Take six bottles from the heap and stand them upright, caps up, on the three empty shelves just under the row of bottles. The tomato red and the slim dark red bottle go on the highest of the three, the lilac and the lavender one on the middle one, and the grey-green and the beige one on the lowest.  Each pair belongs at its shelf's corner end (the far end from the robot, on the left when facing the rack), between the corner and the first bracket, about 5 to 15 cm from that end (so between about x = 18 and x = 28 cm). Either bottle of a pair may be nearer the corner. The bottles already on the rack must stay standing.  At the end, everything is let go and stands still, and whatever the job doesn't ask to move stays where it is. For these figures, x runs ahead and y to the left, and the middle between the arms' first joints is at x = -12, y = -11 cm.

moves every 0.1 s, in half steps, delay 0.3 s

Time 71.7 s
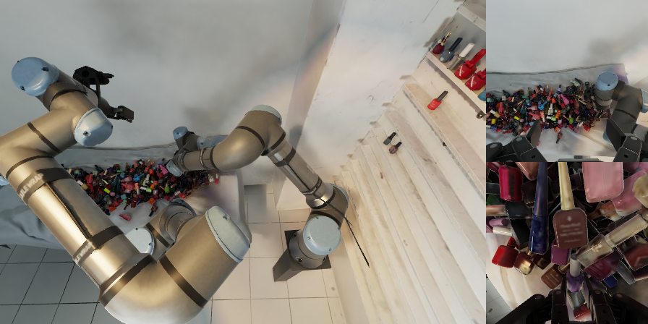C555 R435765402514595471555517582026 L391632384495588548600503504088

R501510498
R501510498
R500500500
hold
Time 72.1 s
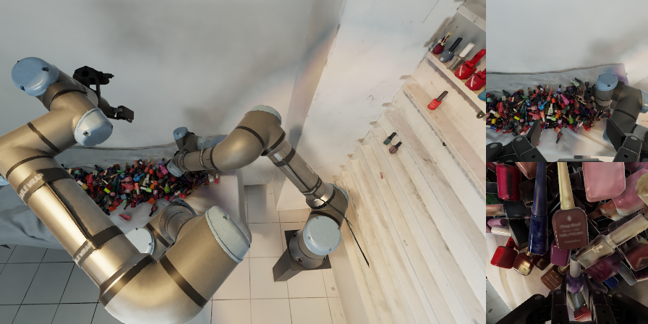C555 R435765401514595471555517582026 L391632384495588548600503504088

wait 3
R500500500
R500500500500500500475
R500500500500500500475
R500500500500500500475
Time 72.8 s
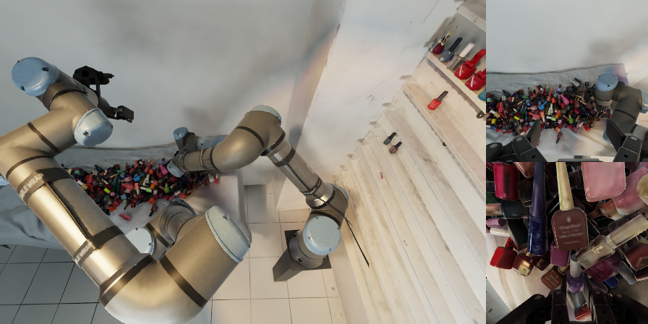C555 R435766401514595471555517582026 L391632384495588548600503504088

hold
R500500500500500500477
R500500500500500500477
R500500500500500500478
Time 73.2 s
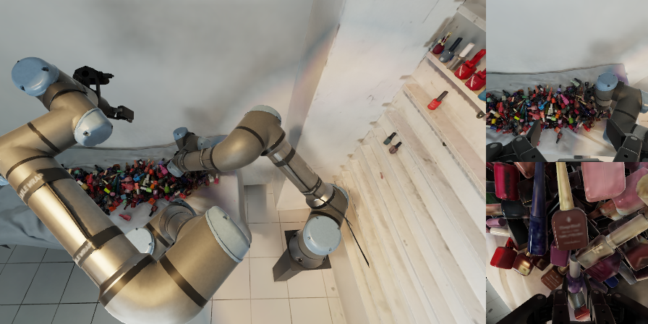C555 R435765401514595471555517582023 L391632384495588548600503504088

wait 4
R502492500
R503484497
R507472494
R508460492
R510458491
R508460492
R507470494
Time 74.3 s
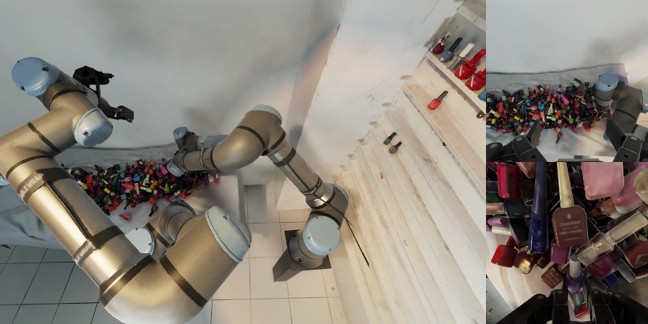C555 R436764401514595471555517582023 L391632384495588548600503504088

R505480497
R503488497
R501492498
R502496500
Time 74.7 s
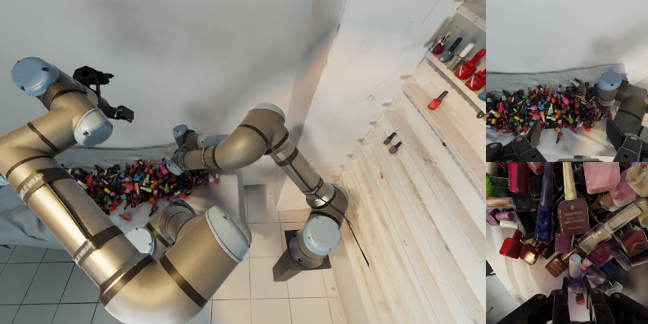C555 R437759400514595471555517582023 L391632384495588548600503504088

hold
hold
hold
hold
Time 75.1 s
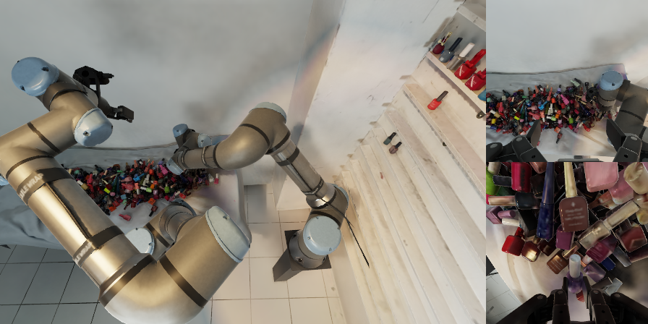C555 R437758400514595471555517582023 L391632384495588548600503504088

R503484497
R509468496
R531434491504506499490
R553404488507510496490
R588384490517522492490
R619372493524534488490
R647368497532544487490
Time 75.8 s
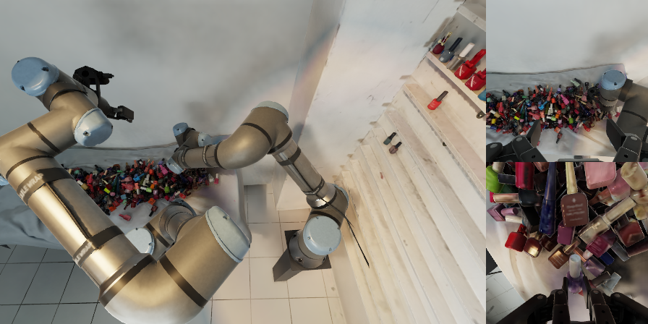C555 R439753399514595472555516582023 L391632384495588548600503504088

R664368499537550483490
R673370501539554483490
R679370502541556482490
R681372503541556480490
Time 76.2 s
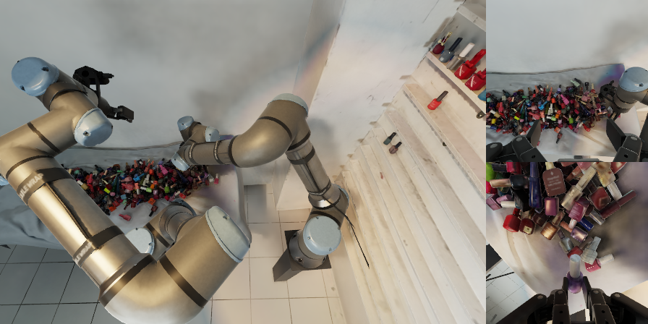C555 R453738398515597480567505574023 L391632384495588548600503504088

R683372503543558480490
R683372503543558480490
R683372503543558480490
R685372502543558480490
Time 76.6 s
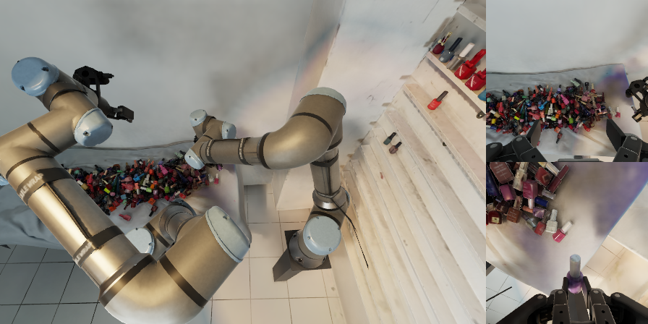C555 R474722398519598492582488556023 L391632384495588548600503504088

R685372502543558480490
R685372502543558480490
R685370500543558480490
R685370500541558482490
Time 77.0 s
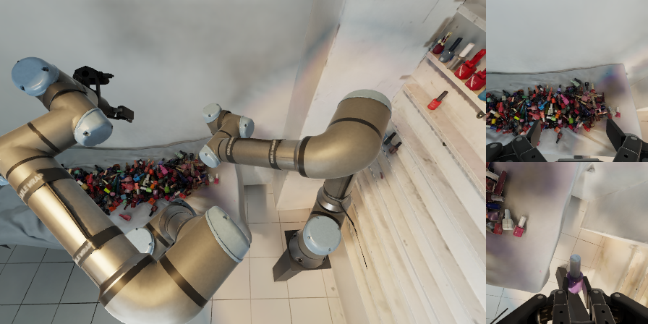C555 R496706399527596504591473531023 L391632384495588548600503504088

R683370501541558482490
R685372500543558482490
R685372500543558480490
R687376500543558480490
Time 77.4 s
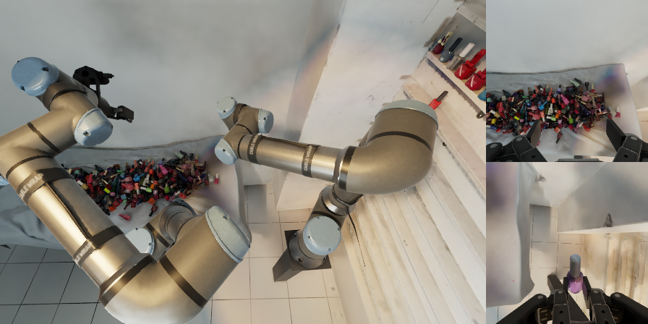C555 R518691399537592512593463503023 L391632384495588548600503504088

R687380502543558480490
R689386501545560479490
R692390503545560479490
R694398503546562479490
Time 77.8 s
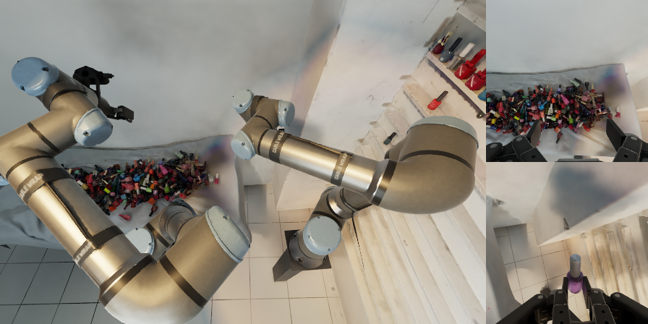C555 R541676399548586518587457474023 L391632384495588548600503504088

R696404504546564477490
R698412504548564477490
R700420503548566477490
R702428505548566477490
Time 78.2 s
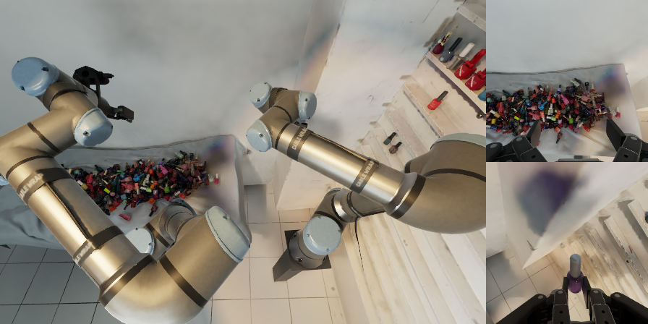C555 R564663399560578519573458446023 L391632384495588548600503504088

R704434504550568476490
R707440506550568476490
R709446505550570476490
R709450505550570476490
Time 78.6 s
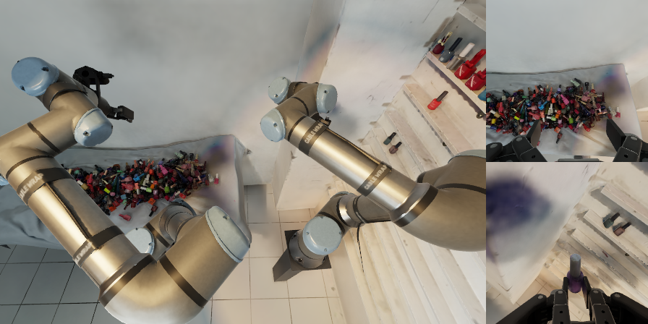C555 R588654400572568516550465421023 L391632384495588548600503504088

R710452505552570476490
R702456503546564479490
R694462503543558480490
R679472500531544485490
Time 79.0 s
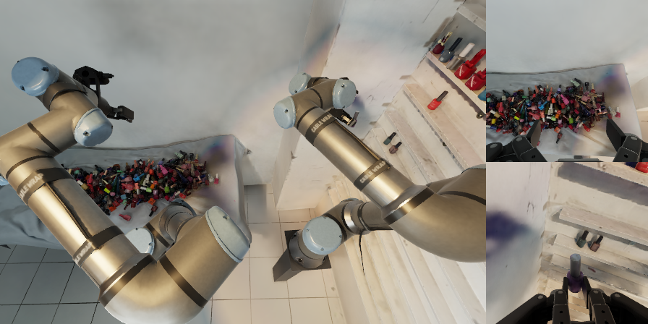C555 R612647400581558506521480404023 L391632384495588548600503504088

R665480497524532488490
R651490494515520493490
R638496493509512496490
R611508493503506497490
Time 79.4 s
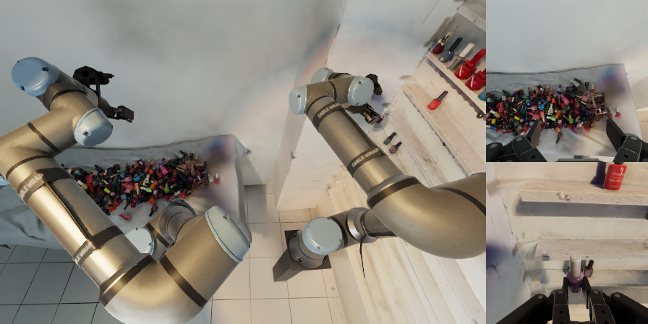C555 R635643400586552496498496400023 L391632384495588548600503504088

R587514494
R558514495
R534512498
R518508498
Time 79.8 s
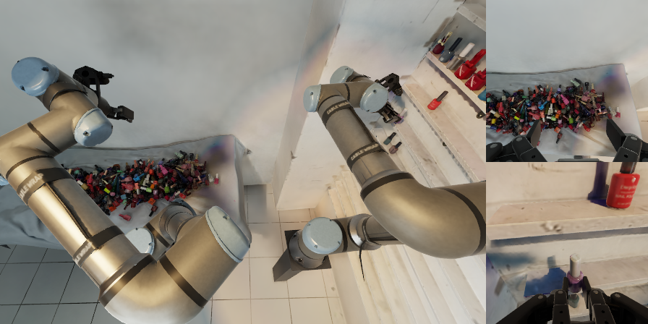C555 R650643400586551494493500400023 L391632384495588548600503504088

R510504500
R504502501
hold
hold
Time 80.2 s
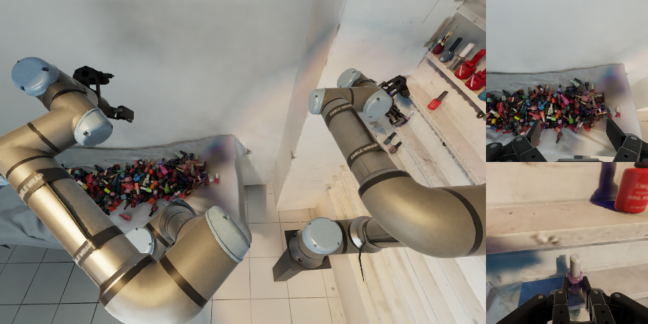C555 R654645399586550494493500400023 L391632384495588548600503504088

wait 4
R500502500
hold
R500504500
R500506500
R500506500
R500506500
R500506500
R500506500
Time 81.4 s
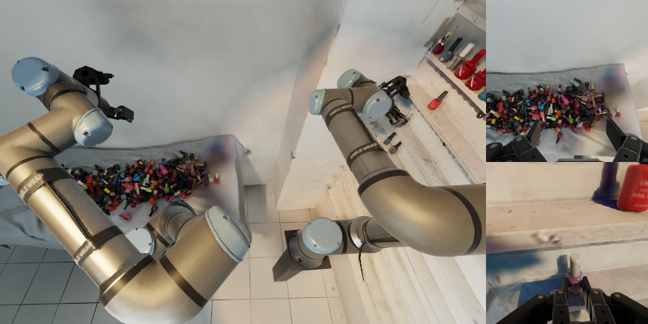C555 R655645399586550494493500400023 L391632384495588548600503504088

R500506500
R500506500
R500508500
R500508500
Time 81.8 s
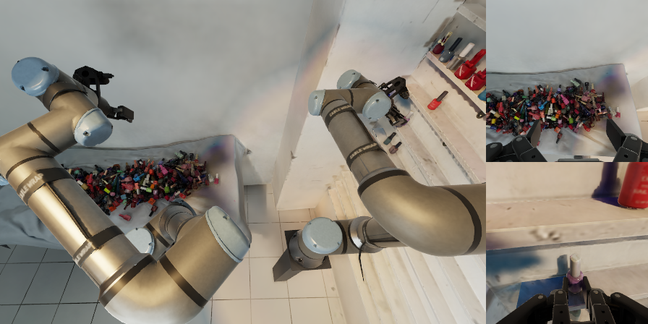C555 R655646399586550494493500400023 L391632384495588548600503504088

R500508500
R500506500
R500506500
R500500500
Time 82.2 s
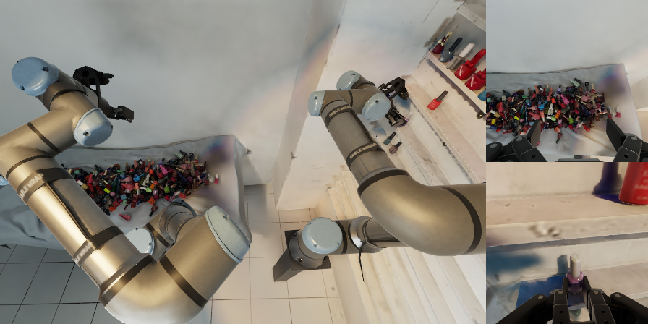C555 R655646400586550494493500400023 L391632384495588548600503504088

hold
R500498500
R500496500
R500494500
R500494500
R500496500
hold
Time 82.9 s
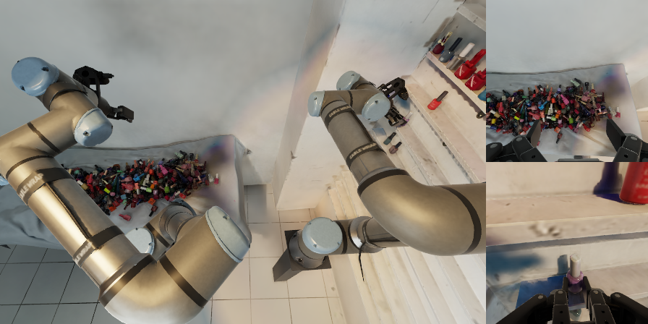C555 R655646400586550494493500400022 L391632384495588548600503504088

hold
hold
R500498500500500500514
R500498500500500500512
R500498500500500500512
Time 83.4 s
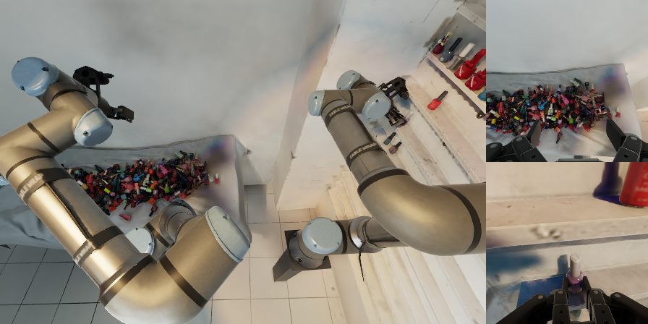C555 R655646400586550494493500400022 L391632384495588548600503504088

R500500500500500500512
R500500500500500500511
hold
hold
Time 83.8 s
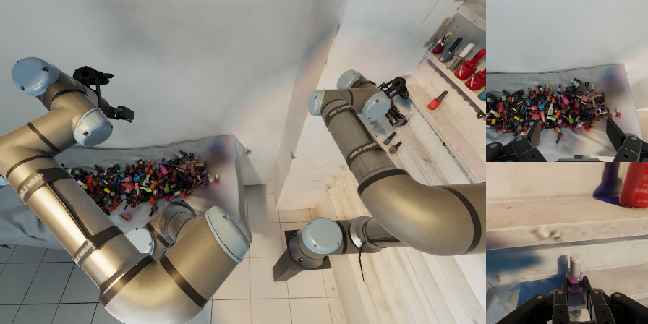C555 R655646400586550494493499400035 L391632384495588548600503504088

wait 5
R482500500
R464498502
R423500503
R389498507499496502500
R351508506496488507500
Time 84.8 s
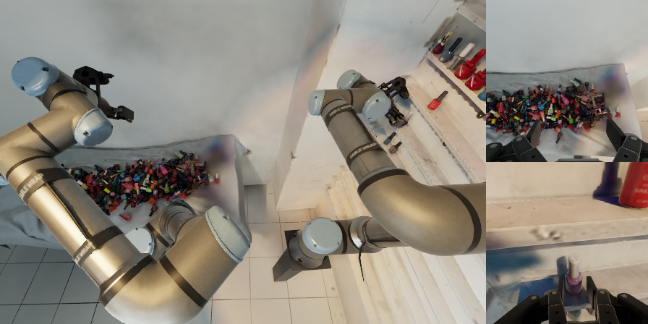C555 R654646400586550494493499400034 L391632384495588548600503504088

R324518504491480512500
R307530499486470518500
R298540495480464521500
R293546492479460523500
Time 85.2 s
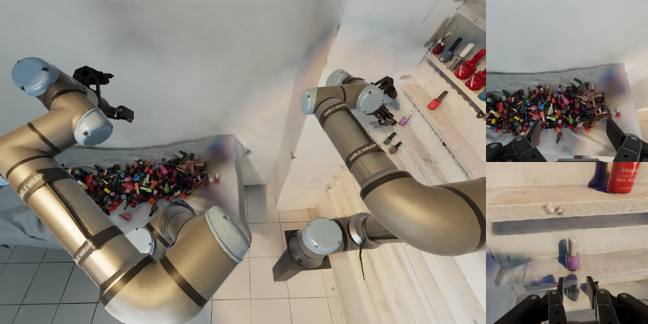C555 R640646400586552496496498400034 L391632384495588548600503504088

R291552491477458524500
R291554491475458526500
R291556491475458526500
R293562494475458526500
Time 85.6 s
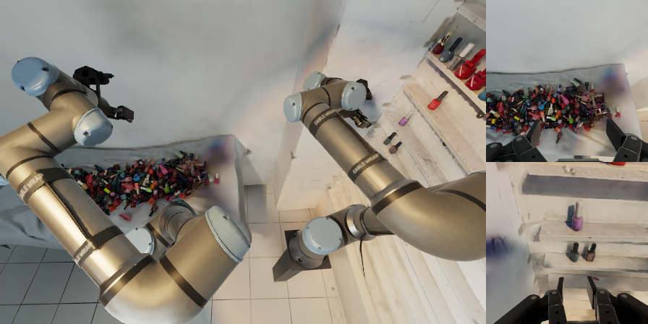C555 R615651400581559504511491401034 L391632384495588548600503504088

R294566496475458526500
R297572500477458526489
R298576504477458526489
R300584507477458524489
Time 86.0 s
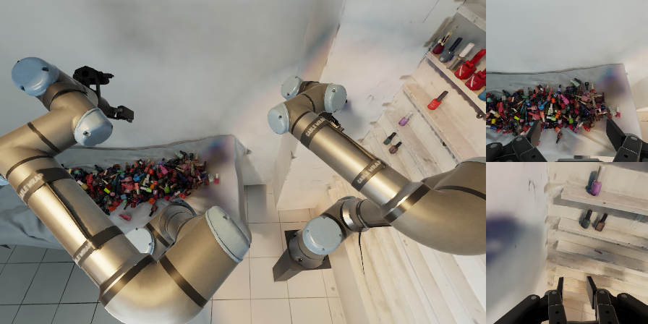C555 R591658400572568511530484406034 L391632384495588548600503504088

R303588510477458524490
R307594516477460524500
R309600517477460524500
R312606523479460523500
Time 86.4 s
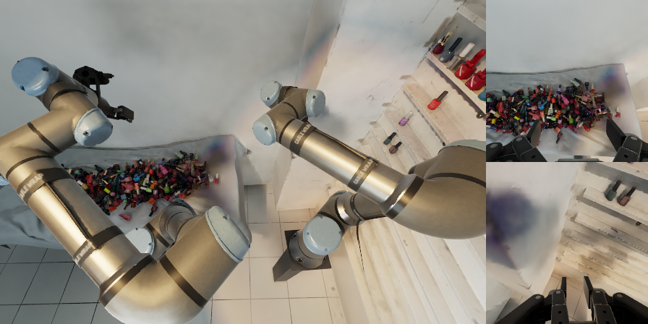C555 R567667401562577516547479414023 L391632384495588548600503504088

R315612524479460523500
R318618528479460523500
R320622531479462523500
R321624533479462523500
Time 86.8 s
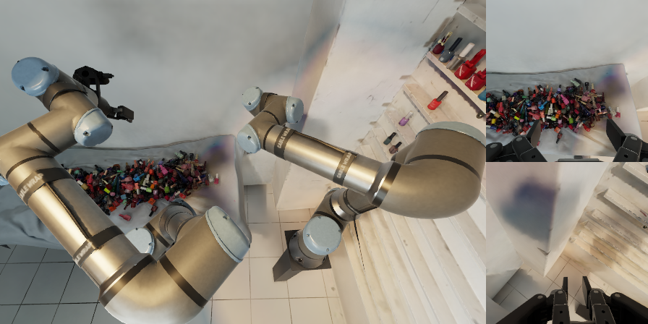C555 R544679404551584518563477426023 L391632384495588548600503504088

R321626533479462523500
R321624533479462523500
R321624535479462523500
R321624535479462523500
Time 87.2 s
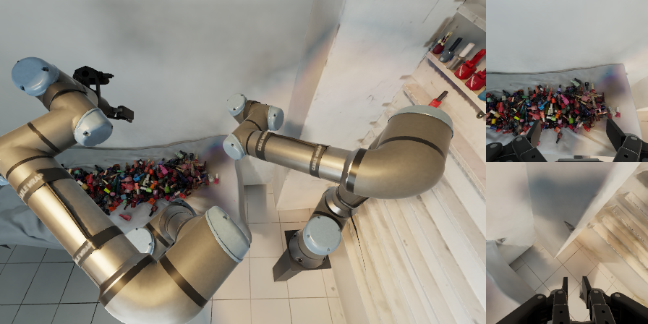C555 R523694407540590517576478439023 L391632384495588548600503504088

R321626535479462523500
R321626535479462523500
R321626533479462525500
R321626533481462525500
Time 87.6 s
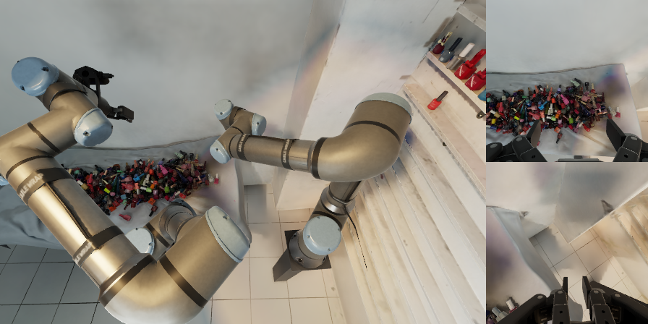C555 R501708412528595514586481453023 L391632384495588548600503504088

R323626533481462525500
R323628535481462523500
R326630536481462523500
R332634539482466521500
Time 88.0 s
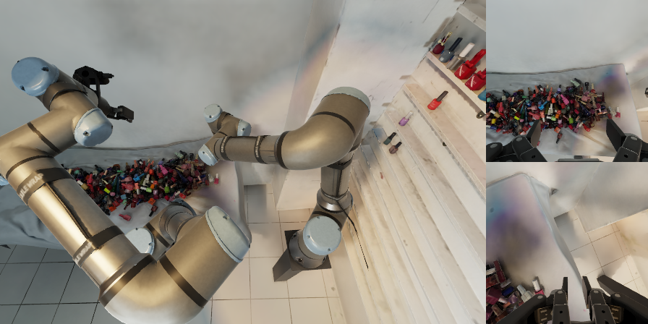C555 R480723416516598509594487469023 L391632384495588548600503504088

R342636543484468518500
R360630543485474516500
R378622540489478513500
R405602534492484510500
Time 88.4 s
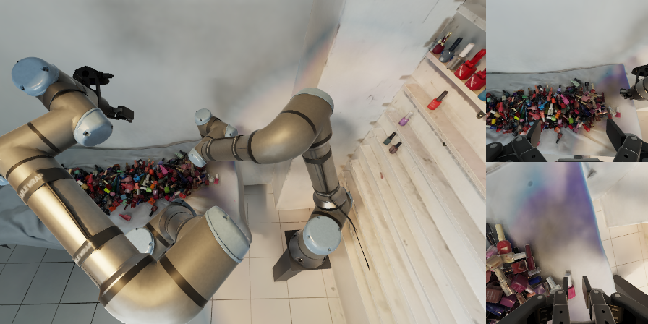C555 R460738421506600503599494484023 L391632384495588548600503504088

R427582529494488508500
R453556519495494505500
R472536513
R485520507
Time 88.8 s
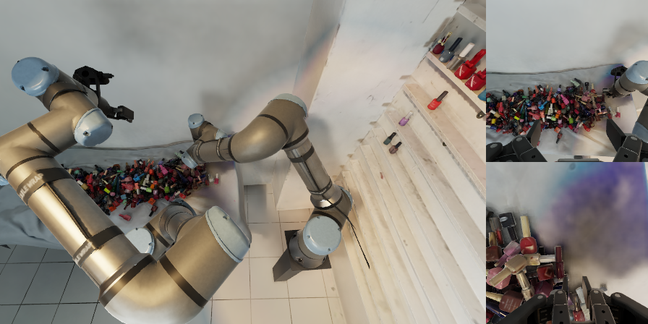C555 R446752425501600499600499493023 L391632384495588548600503504088

R493512504
R496506501
R498504500
hold
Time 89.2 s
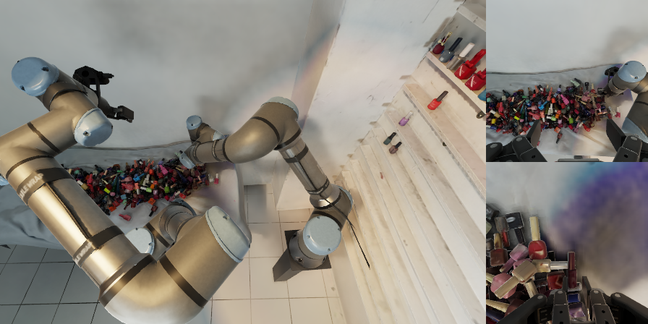C555 R442756427500600498600500494023 L391632384495588548600503504088

hold
hold
hold
R501502506
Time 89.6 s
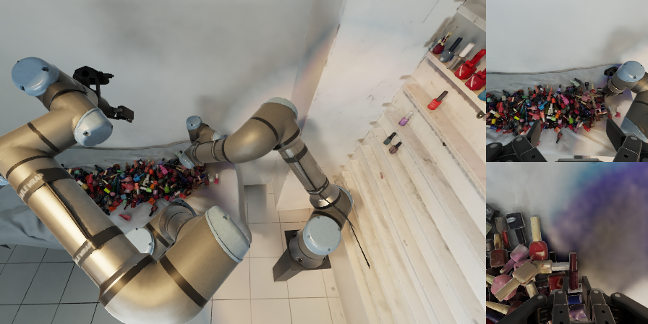C555 R442757427499600497600500494023 L391632384495588548600503504088

R501508512
R502512518
R501516522
R501518524
R500520525
R500520527
R500520527
R501520524
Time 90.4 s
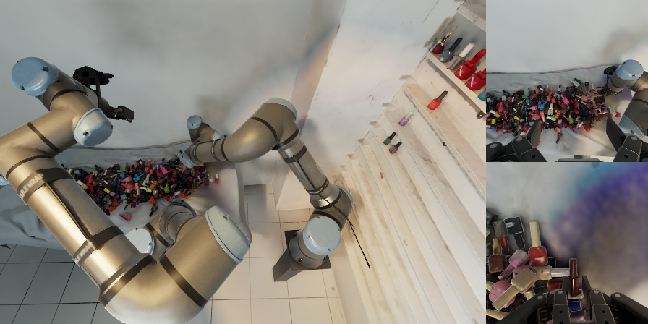C555 R442759430499600497600500494023 L391632384495588548600503504088

R501522524
R500522518
R502522516
R501520512
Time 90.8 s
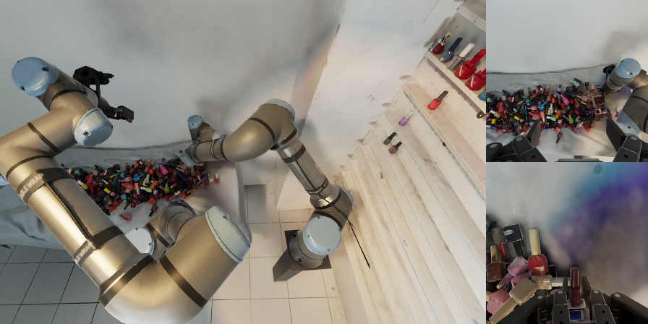C555 R442761433499600497600500494023 L391632384495588548600503504088

R500520508
R501520506
R500522502
R500520502
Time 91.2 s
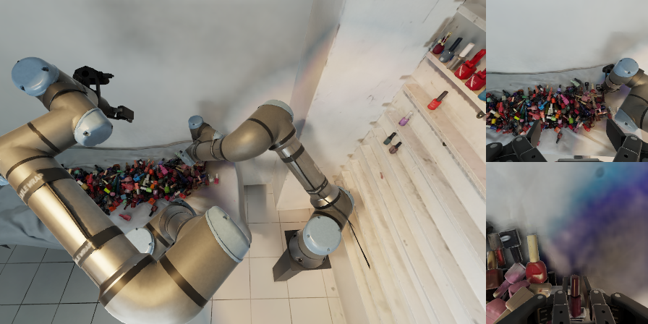C555 R442764434499600497600500494023 L391632384495588548600503504088

R500518502
R500516500
R500512500
R500510500
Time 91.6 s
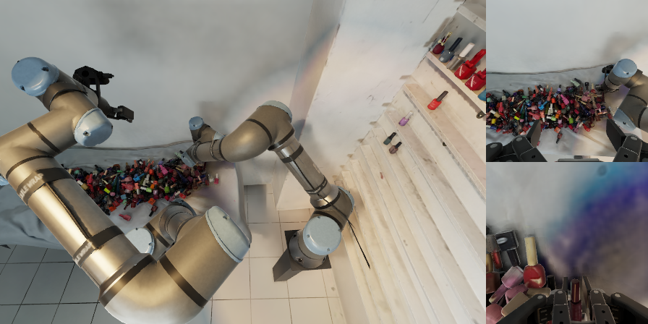C555 R442766435499600497600500494023 L391632384495588548600503504088

R500508500
R500506500502498500477
R500504500502498500477
R500502500502498500477
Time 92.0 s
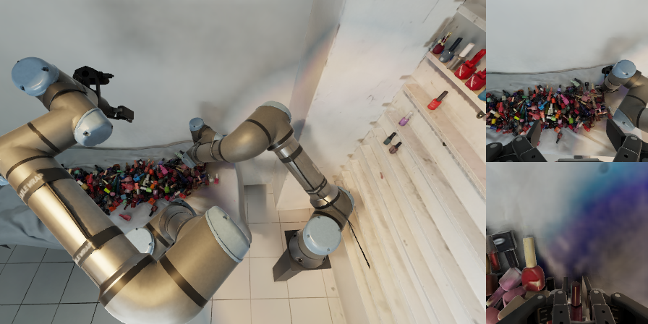C555 R442767435499600497600500494023 L391632384495588548600503504088

hold
R500502498500500498488
R500500498500500498488
R500500498498500499488
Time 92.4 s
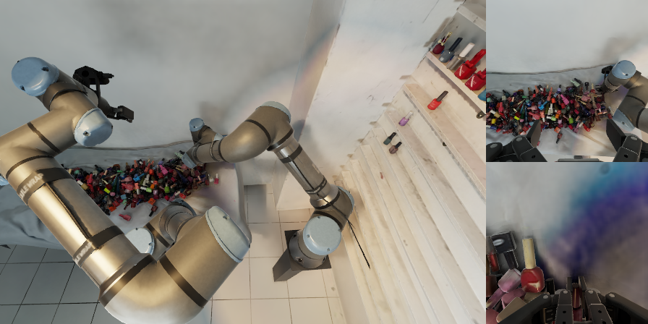C555 R442768435499600498600500495012 L391632384495588548600503504088

hold
hold
hold
hold
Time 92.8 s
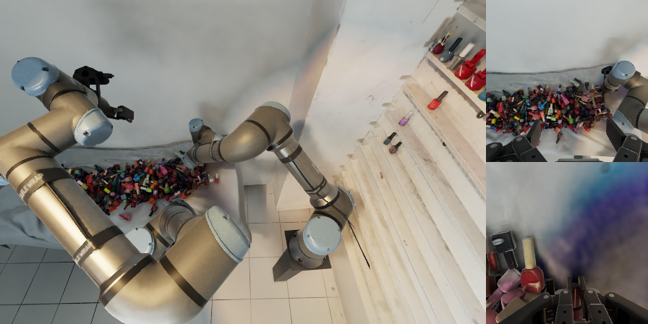C555 R442768435500600498600500495012 L391632384495588548600503504088

R500492502
R500482502
R500482502
R500474502
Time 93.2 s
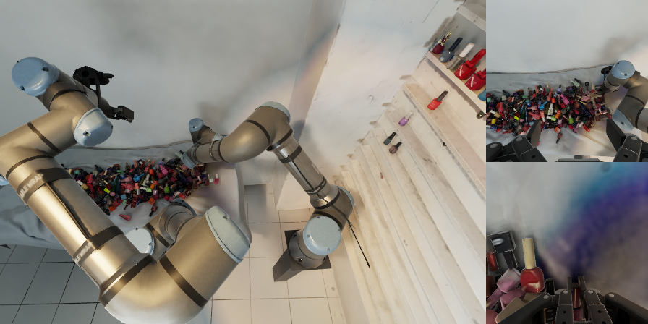C555 R442768434500600497600499495012 L391632384495588548600503504088

R499468504
R499466502
R499464502
R499462502
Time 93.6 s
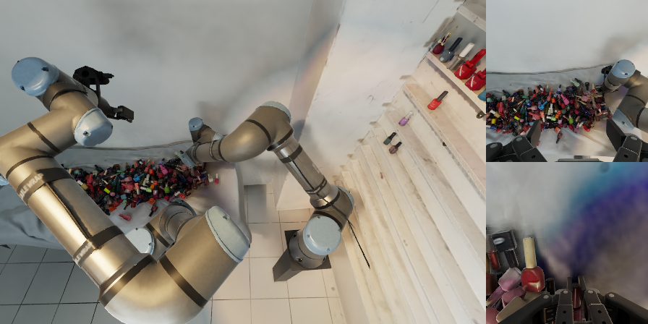C555 R442766434501600497600499495012 L391632384495588548600503504088

R499470502
R499478502
R499484502
R499490502
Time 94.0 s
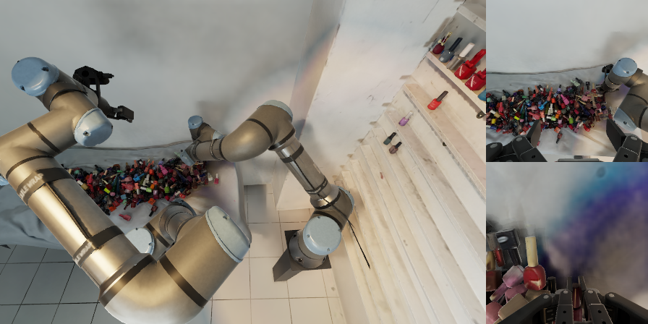C555 R442763434501600497600499495012 L391632384495588548600503504088

R500492502
R500496502
hold
hold
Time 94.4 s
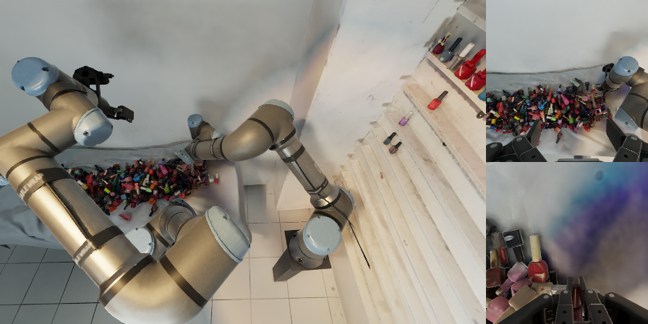C555 R442761434500600497600500495012 L391632384495588548600503504087

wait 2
R505486497
R511468493
R530430487503504497490
R547396481505506495490
R578368474510512490490
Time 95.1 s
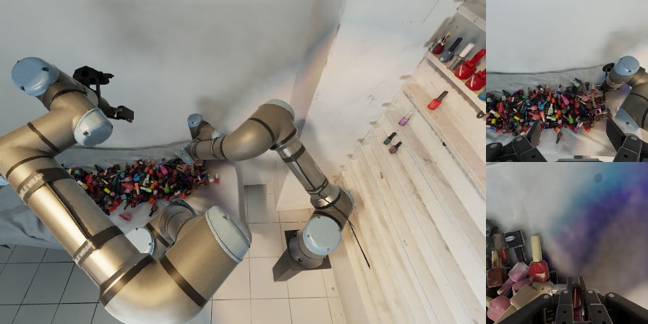C555 R442760435500600498600500495012 L391632384495588548600503504087

R601350466515516484490
R621342462518520479490
R634338459521524475490
R640336457522526472490
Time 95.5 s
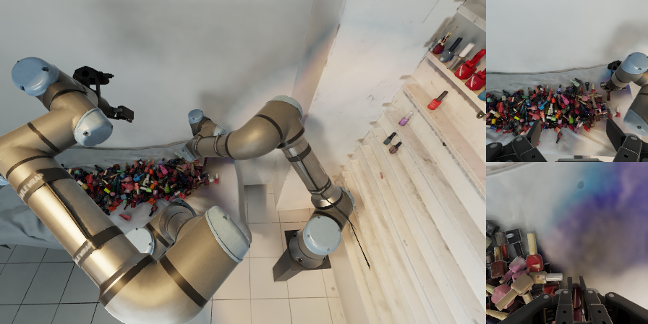C555 R449747432503600500600497491012 L391632384495588548600503504087

R644336457522526472490
R646336456522528472490
R648336456524528472490
R648336456524528472490
